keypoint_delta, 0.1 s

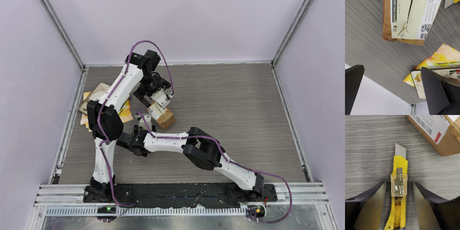R -148 937 433, 6 64 76, 100 -3 -5, 47. L -124 790 588, 19 98 5, -70 17 -69, 87. Camera 956, -3 86 51, 100 3 0

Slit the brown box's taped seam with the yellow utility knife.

R500500500504501498495502499 L496500499490498501492504500
